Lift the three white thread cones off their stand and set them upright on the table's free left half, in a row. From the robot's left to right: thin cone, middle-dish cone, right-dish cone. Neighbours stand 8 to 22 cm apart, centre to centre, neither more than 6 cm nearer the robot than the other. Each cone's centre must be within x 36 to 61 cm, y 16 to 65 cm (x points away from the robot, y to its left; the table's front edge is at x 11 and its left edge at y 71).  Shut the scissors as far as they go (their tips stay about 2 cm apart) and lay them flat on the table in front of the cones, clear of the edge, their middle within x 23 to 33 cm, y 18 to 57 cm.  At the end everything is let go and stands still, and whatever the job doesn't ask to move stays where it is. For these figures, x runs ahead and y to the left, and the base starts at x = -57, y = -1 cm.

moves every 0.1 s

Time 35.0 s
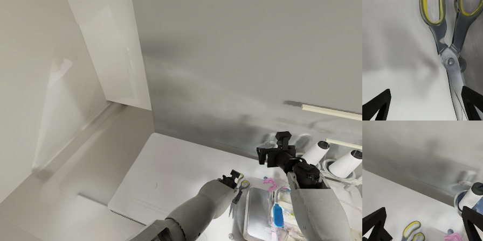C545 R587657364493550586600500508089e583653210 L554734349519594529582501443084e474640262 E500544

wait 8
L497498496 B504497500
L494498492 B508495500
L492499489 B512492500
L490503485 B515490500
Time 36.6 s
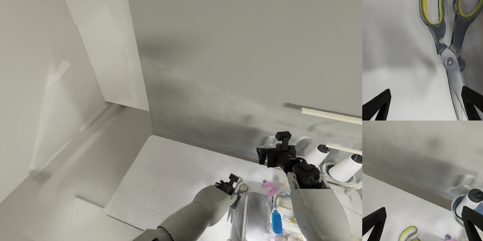C546 R585657361492550586600500509089e581653207 L549733340519593530582501443084e465644253 E500544

L490502487 B515489500
L490502486 B515489500
L490502487 B515489500
L490502487 B516489500
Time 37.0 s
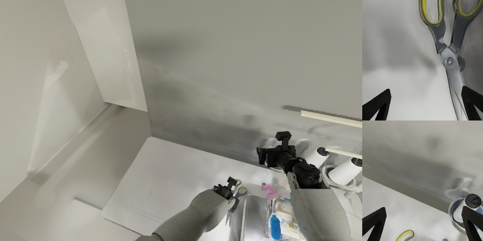C544 R587655365493550586600500508089e581651212 L548730340520593530581501441084e462643256 E500544

L490501487 B516489500
L490501487 B516489500
L491501487 B516489500
L490502486 B516489500
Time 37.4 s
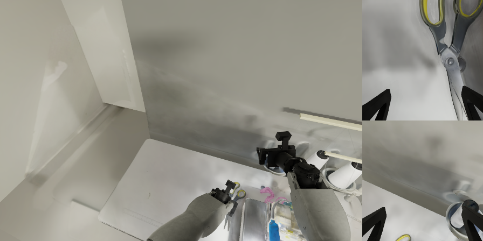C545 R587658363493550586600500508089e582654209 L545734334520593530581501442084e458648249 E500544

L490502486 B516489500
L493502491 B512492500
L495501495 B507494500
L498500499
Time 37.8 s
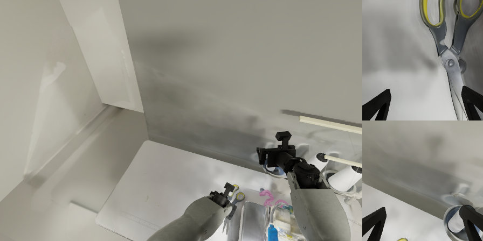C545 R586657366493550586600500508089e581653213 L542733335520594529582501442084e455647250 E500544

L498500499
L498500498
L499500498
L504504501498499501500
L510508504496499502500
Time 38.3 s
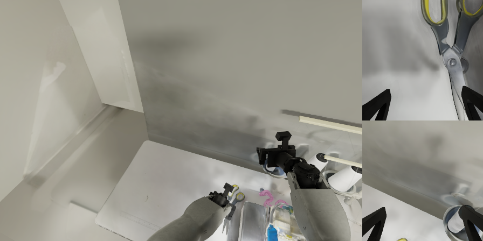C545 R586657366493550586600500508089e581653213 L541736334518595527582501443084e456647251 E500544

L515510508496498502500
L524504511497499501500
L525500512498499500500e525487524
L522500511498499500500e521486525
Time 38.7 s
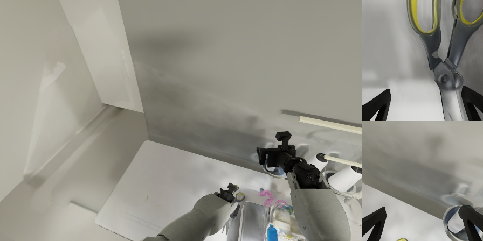C545 R586657366493550586600500508089e581653213 L548740335516596521583499445084e466644256 E500544

L514500515
L510500516501500501500
L511500511
L510501507500501501500
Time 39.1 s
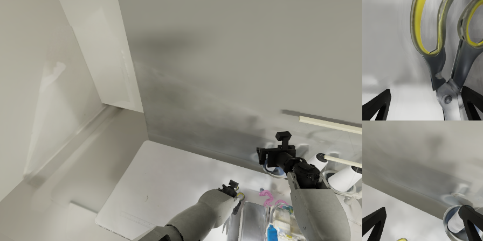C545 R586657366493550586600500508089e581653213 L550742340513597521584501446084e472641262 E500544

L511498504e508492511
L509495503e503493509
L503495504
L499496505
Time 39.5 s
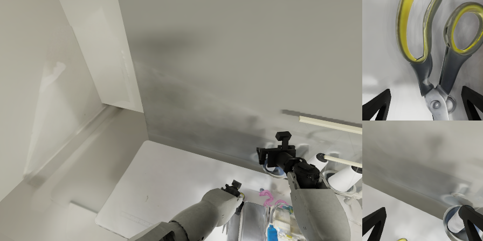C545 R586657366493550586600500508089e581653213 L553742340514597520583500445084e474640264 E500544

L501496503
L501497502
L501497502
L501497502
L500498501
hold
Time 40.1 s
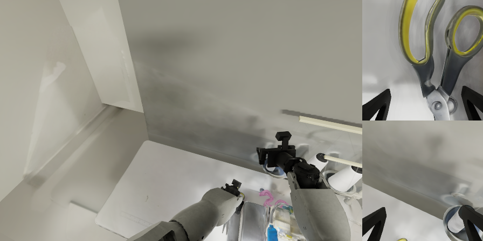C545 R586657366493550586600500508089e581653213 L553741341514597521583500445084e474640264 E500544

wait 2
L501499502
L502499504
L502498506
L504497506
L505498503e502493510
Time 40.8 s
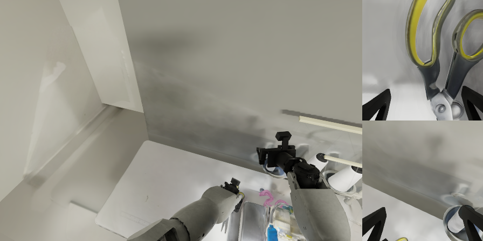C545 R586657366493550586600500508089e581653213 L553742343513597521583501445084e475639266 E500544

L503499501e500493510
L500498503
L498497505
L499499501
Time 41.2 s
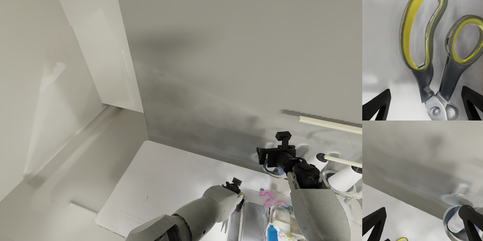C545 R586657366493550586600500508089e581653213 L554741343514597521583500445084e475637268 E500544

hold
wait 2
L500501499
hold
L500501500
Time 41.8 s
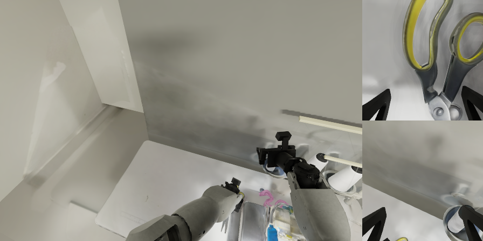C545 R586657366493550586600500508089e581653213 L553742343514597521584500445084e475637268 E500544

hold
Le499496505
L501498500e498496505
L500498501
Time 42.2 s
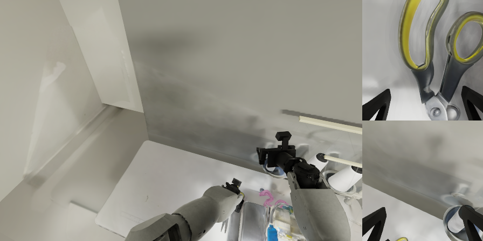C545 R586657366493550586600500508089e581653213 L554742343514597522583501445084e475637269 E500544

L500498501
hold
hold
L500499499500500500494
L500499500500500500494
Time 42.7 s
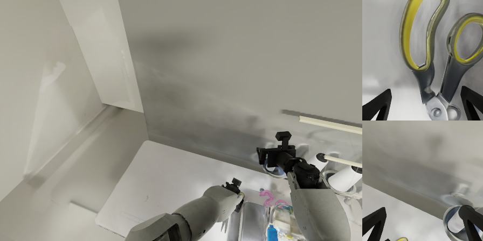C545 R586657366493550586600500508089e581653213 L554742343514597522583500445080e475637269 E500544

L500499500500500500488
L500498501500500500488
L500498501500500500488
L500498501500500500488
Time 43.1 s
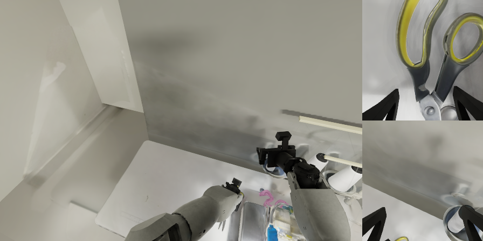C545 R586657366493550586600500508089e581653213 L554742343514597522583500445061e475637269 E500544

L500499501500500500488
L500499500500500500488
L499499500500500500488
L499499500500500500488
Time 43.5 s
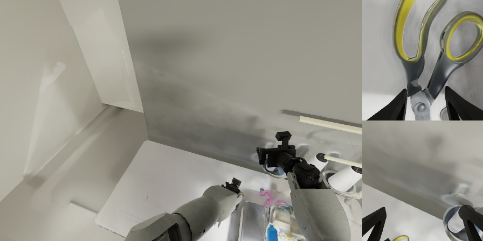C545 R586657366493550586600500508089e581653213 L554742343514597521583500445044e475637269 E500544

L500499499500500500488
L500499500500500500488
L500499499500500500488
L500499500500500500494
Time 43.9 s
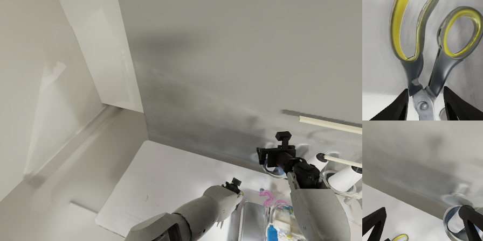C545 R586657366493550586600500508089e581653213 L554742343514597521583500445042e475637269 E500544

L500499499500500500494
L500499500500500500494
L500499500500500500504
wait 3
L498497500
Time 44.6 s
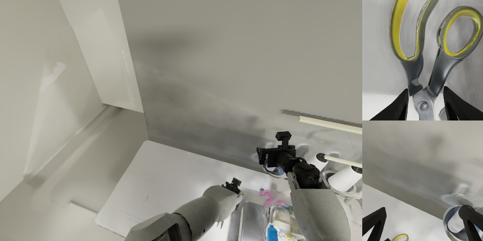C545 R586657366493550586600500508089e581653213 L554742343514597522583500444041e474637269 E500544

L497495501
L491495503
L488495504
L486495505500499500504
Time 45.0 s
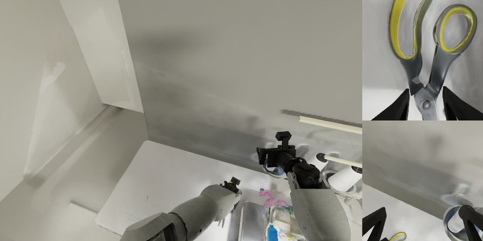C545 R586657366493550586600500508089e581653213 L551740344514597522583500444039e471637269 E500544

L486496506e485495509
L491497504e490494509
L495496506500500501504
L498495506501500501504
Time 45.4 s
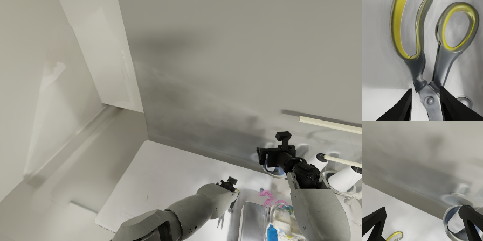C545 R586657366493550586600500508089e581653213 L549740344514597521584499445031e468636271 E500544

L499497503
L499499501500500500504
L500498501500500500504
L500498500500500500504
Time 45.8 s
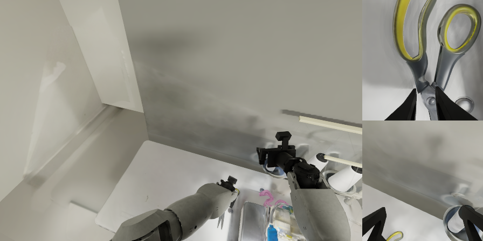C545 R586657366493550586600500508089e581653213 L549740345514597521584500445022e468636271 E500544

L500498500500500500504
hold
hold
hold
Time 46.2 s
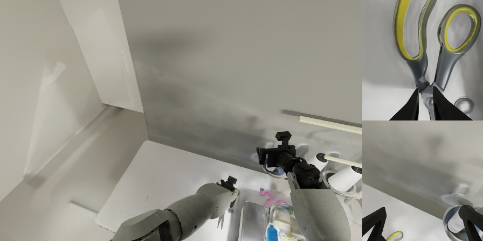C545 R586657366493550586600500508089e581653213 L549740345514597521584500445017e468636271 E500544

hold
L500497500
L500495500
L500496500500500500540
L498499500500500500540
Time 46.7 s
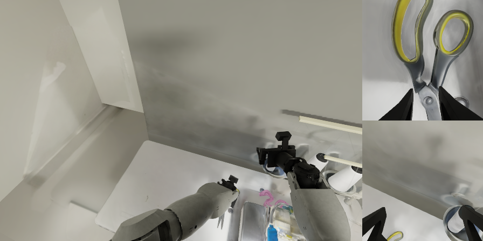C545 R586657366493550586600500508089e581653213 L550739345515597522583500445040e468636271 E500544

L497500499500500500535
L497500499499500500516
L497500499499500501506
hold
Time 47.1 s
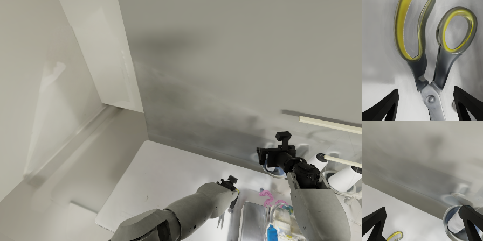C545 R586657366493550586600500508089e581653213 L549739345514597521583500445065e467636272 E500544

hold
hold
L504500502
L507501504
L509501505
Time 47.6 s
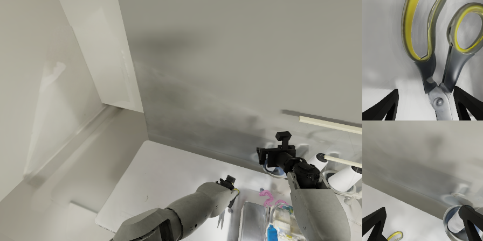C545 R586657366493550586600500508089e581653213 L547741346512597521584501446065e469635272 E500544

L514499503e512491509
L511501501e509492508
L505501503
L501500505
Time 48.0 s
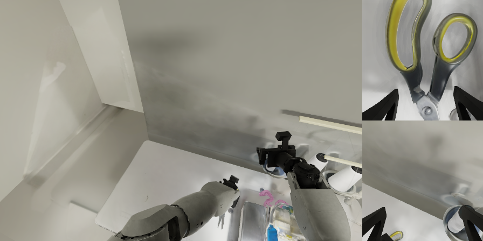C545 R586657366493550586600500508089e581653213 L551741346513597521584500445065e473633274 E500544

L501500502
L501501500
L503500499
L503499500
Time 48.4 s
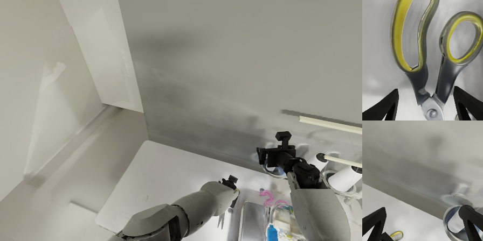C545 R586657366493550586600500508089e581653213 L550742347513597521584501445065e473633274 E500544

L503500499e500495505
L503500499e499495505
L502499501
hold
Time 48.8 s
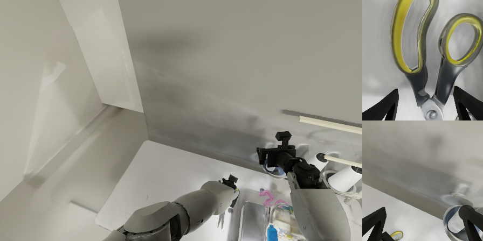C545 R586657366493550586600500508089e581653213 L550742347513597521584501445065e474632276 E500544

L502499499
L502499499
L502498499
L502499499
hold
hold
hold
hold
hold
hold
hold
L499500500
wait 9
L500499500500500500495
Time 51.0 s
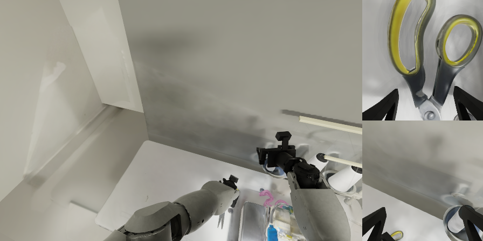C545 R586657366493550586600500508089e581653213 L551742347513597521583501445065e474632276 E500544

L500499500500500500495
L500499500500500499492
L500499499500500499492
L500499499500500500492
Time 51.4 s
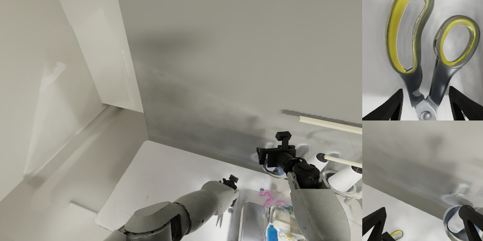C545 R586657366493550586600500508089e581653213 L551742348513597522583501445053e474632276 E500544

L500499499500500500492
L500499499500500500492
L500499499500500500492
L501499499500500500495
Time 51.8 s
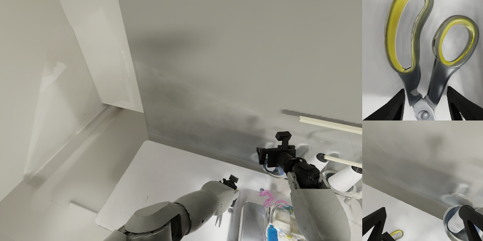C545 R586657366493550586600500508089e581653213 L551742348513597522583501445050e474632276 E500544

L500499499500500500495
L500499499500500500506
hold
hold
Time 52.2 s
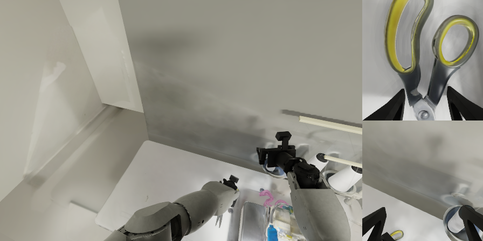C545 R586657366493550586600500508089e581653213 L551742347513597522583501445050e474632276 E500544

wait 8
L500497500
L500496500
L499495502
L498494504
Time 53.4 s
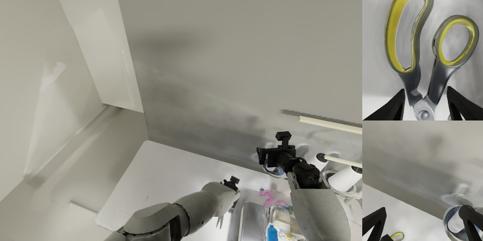C545 R586657366493550586600500508089e581653213 L552742346514597521583500444050e473632275 E500544

L498494505
L498494505
L498494506
L498495505e498495506
